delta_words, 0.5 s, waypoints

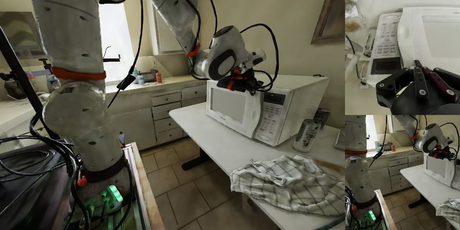R 385 185 592, 59 76 27, -41 -1 91, 0. Camera 469, -4 41 91, 100 9 0

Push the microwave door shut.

R right 19 down 3 away 7 tipright 1 close 1
